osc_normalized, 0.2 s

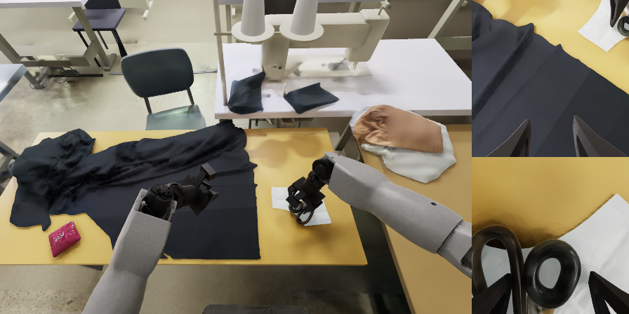R 490 -147 15, -22 26 -94, 77 64 0, 67. L 478 156 153, 45 -54 -71, -77 -64 0, 37. Base. Head 0 58. Camera 158 58 834, 55 3 -83, 1 -100 -3

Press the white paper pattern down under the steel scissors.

[-0.049, 0.026, 0.029, 0.000, 0.012, 0.018, -0.52, 0.000, 0.000, 0.000, 0.000, 0.000, 0.000, 0.16, 0.000, 0.000, 0.000, 0.000, 0.000]
